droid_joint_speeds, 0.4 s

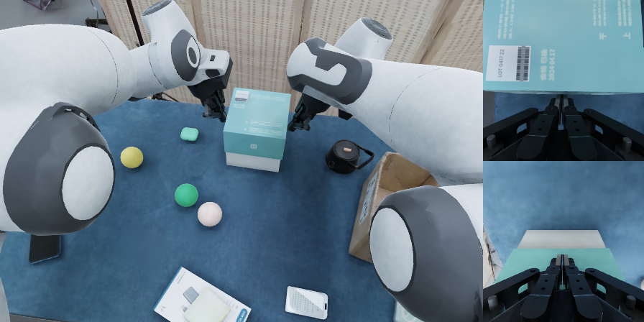R joints 7 44 5 -82 22 127 43, 717 -45 131, 1 35 -94, -100 0 0, 1. L joints 4 42 -8 -84 -19 125 54, 718 151 131, 1 -36 -93, -100 0 0, 1. Camera 155 -2 785, 54 10 -84, 17 -99 -1

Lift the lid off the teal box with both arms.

[0.00, -0.15, -0.01, 0.04, -0.03, -0.18, 0.08, 1.00, 0.00, -0.15, 0.00, 0.05, 0.02, -0.19, -0.07, 1.00]
